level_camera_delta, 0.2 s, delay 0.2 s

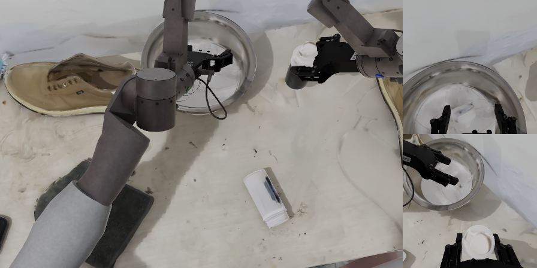R 187 895 457, -54 76 36, 56 0 83, 47. L 12 949 498, 35 67 66, 94 -24 -25, 70. Camera 1053, 0 94 33, 100 0 0

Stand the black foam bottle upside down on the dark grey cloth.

R501500500500500499456 L497484498500500500499
